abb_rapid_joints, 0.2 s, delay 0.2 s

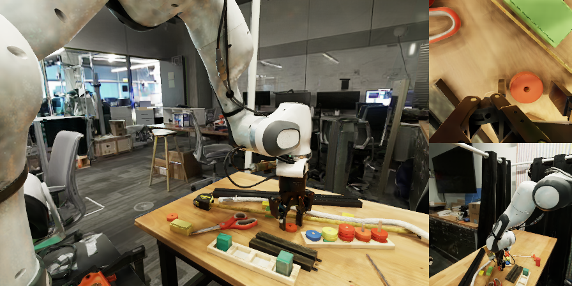R joints 20 45 -17 -108 22 149 99, 618 27 14, 0 0 -100, 94 -34 0, 49. Camera 58 -301 387, 64 74 -20, 76 -65 -2
MoveAbsJ [20.3,44.5,-17.3,-108.1,21.6,149.3,98.7], vmax, fine, tool0;
g_MoveTo 49.0;

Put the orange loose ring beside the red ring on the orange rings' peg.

MoveAbsJ [20.7,44.1,-17.6,-108.6,21.2,149.2,98.8], vmax, fine, tool0;
g_MoveTo 9.4;
